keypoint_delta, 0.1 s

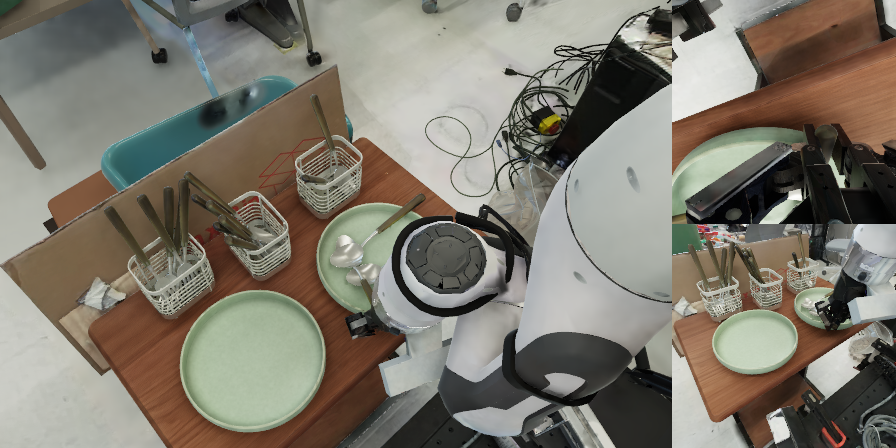R 71 775 335, -8 97 23, -94 0 -34, 15. Camera 822, 0 84 55, 100 0 0

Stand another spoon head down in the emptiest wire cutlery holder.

R502459496488501495517501506
